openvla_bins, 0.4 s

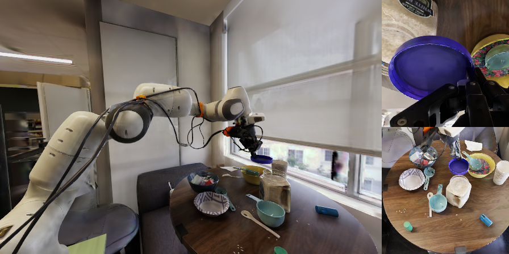R 317 139 679, 34 92 20, -36 -7 93, 4. Camera 403, -2 -100 -8

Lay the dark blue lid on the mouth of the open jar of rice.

146 140 100 128 128 128 0
